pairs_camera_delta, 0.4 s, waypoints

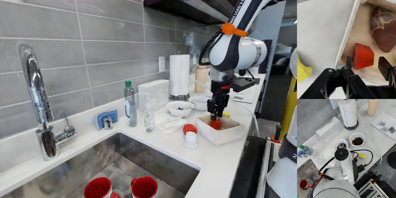R 307 79 642, 4 95 31, -80 22 -56, 46. Camera 353, -4 -95 -31

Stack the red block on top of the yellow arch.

position x=-4 y=+25 z=+8 rotation rx=-0.2 ry=-0.1 rz=+0.2 grip=+1
